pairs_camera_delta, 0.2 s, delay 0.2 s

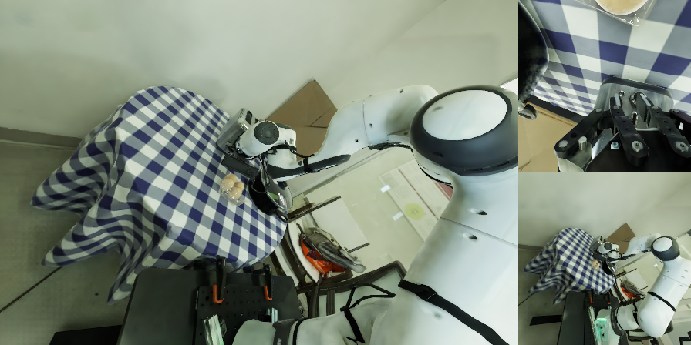R -110 -83 791, -39 8 92, -84 -43 -32, 28. Camera 461, 73 -52 -45

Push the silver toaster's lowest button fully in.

position x=+21 y=+4 z=-42 rotation rx=-0.9 ry=+0.8 rz=-0.1 grip=+42
